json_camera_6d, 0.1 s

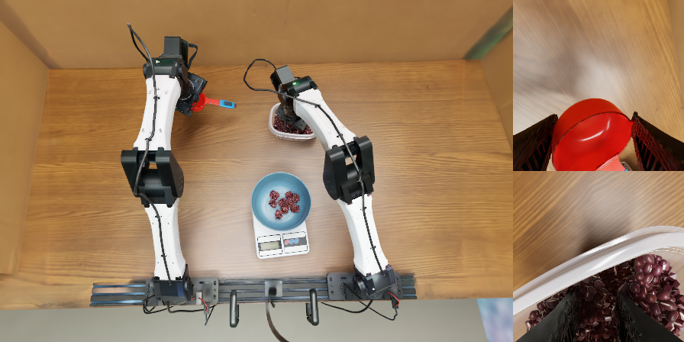R 126 -169 976, 15 10 98, 83 52 -18, 30. L -193 -219 908, 4 2 100, 44 -90 0, 64. Camera 903, -1 -34 -94
{"right": {"position": [0.126, -0.169, 0.976], "rotation": [0.534, -0.846, -0.001, 0.832, 0.525, -0.181], "gripper": 0.030}, "left": {"position": [-0.193, -0.219, 0.908], "rotation": [-0.899, -0.435, 0.047, 0.435, -0.900, -0.002], "gripper": 0.064}}

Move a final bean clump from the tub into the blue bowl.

{"right": {"position": [0.121, -0.164, 0.990], "rotation": [0.530, -0.848, -0.012, 0.827, 0.520, -0.214], "gripper": 0.021}, "left": {"position": [-0.194, -0.219, 0.908], "rotation": [-0.899, -0.435, 0.047, 0.435, -0.900, -0.002], "gripper": 0.059}}
